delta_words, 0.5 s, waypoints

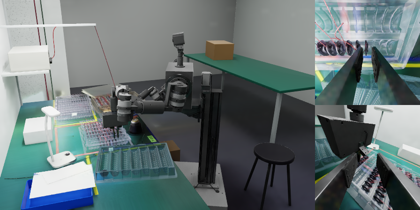R -229 678 1716, -59 30 -75, -80 -16 57, 33. L -266 795 1602, 0 100 1, 94 0 34, 14. Base. Camera 865, 0 34 94, 100 0 0

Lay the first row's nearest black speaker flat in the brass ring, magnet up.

R right 0 tipaway 0 close 1 L left 2 down 17 near 1 close 1 B500500500
